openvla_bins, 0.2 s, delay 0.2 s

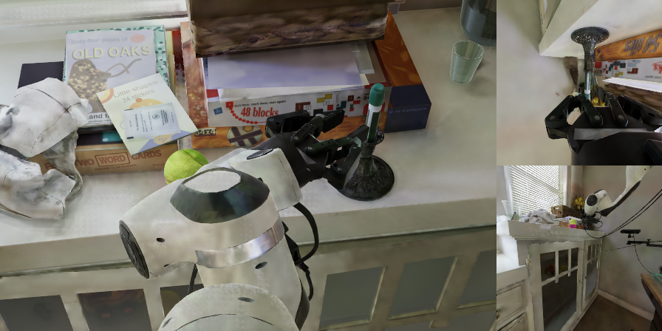R 132 -51 907, 74 -41 53, -66 -54 52, 40. Camera 770, 0 -67 -74

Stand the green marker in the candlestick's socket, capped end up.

128 124 123 127 126 129 116
